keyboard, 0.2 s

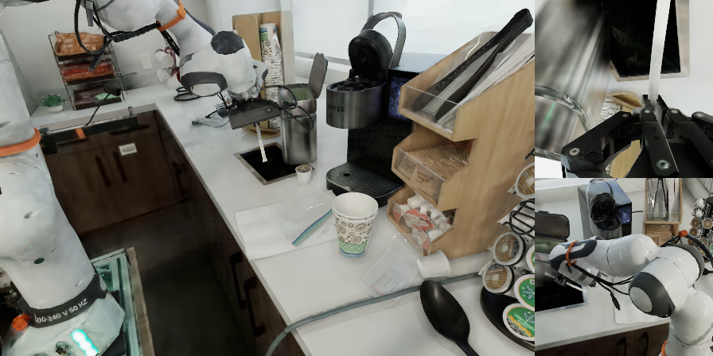R -68 323 949, 8 76 65, -98 16 -7, 9. Camera 488, -5 49 87, 100 10 0

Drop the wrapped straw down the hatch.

> a7 f39 w23 i1 q1 x8
